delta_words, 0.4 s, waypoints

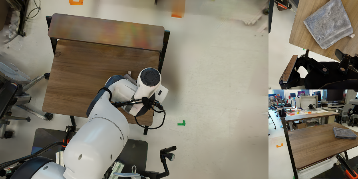R 57 957 171, 0 100 -1, -27 1 96, 87. Camera 1072, 0 98 20, 100 0 0

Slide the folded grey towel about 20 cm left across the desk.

R right 33 down 63 away 32 cw 12
